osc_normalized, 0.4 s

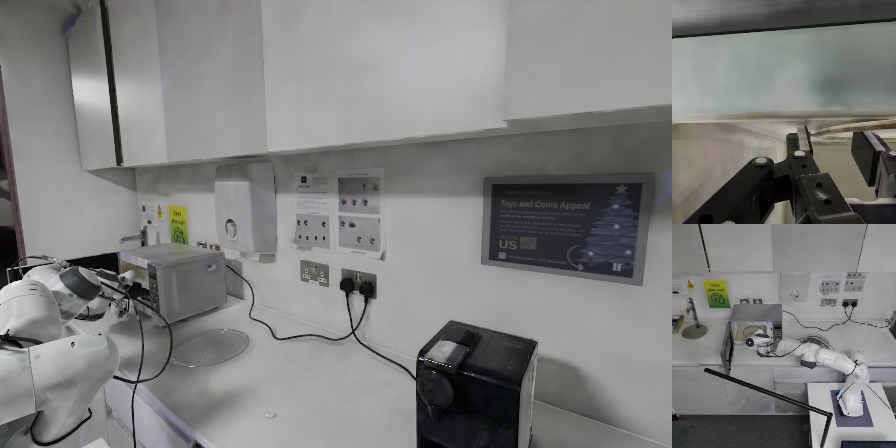R 704 -526 54, -12 -87 -49, 99 -13 0, 33. Camera -759 83 554, 63 -77 -13, -78 -63 -1

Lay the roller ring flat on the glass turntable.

[0.000, 0.004, 0.000, -0.006, 0.002, 0.012, 0.99]
